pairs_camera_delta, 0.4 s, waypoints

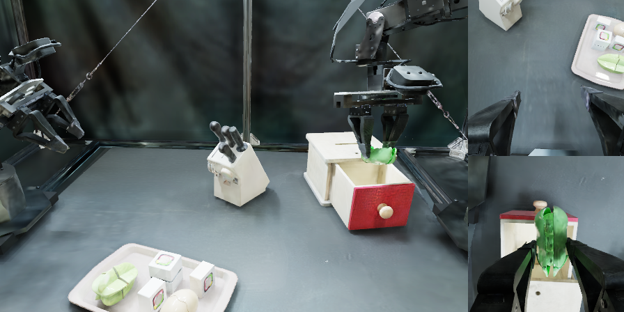R 254 -8 677, 5 99 12, -98 7 -19, 30. L -285 -30 662, 76 59 27, 2 38 -92, 69. Camera 416, 0 -92 -40

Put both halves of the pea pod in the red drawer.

R: position x=+9 y=-4 z=+13 rotation rx=-1.6 ry=+3.2 rz=+0.3 grip=-11 | L: position x=+0 y=+1 z=+0 rotation rx=+0.1 ry=+0.2 rz=+0.4
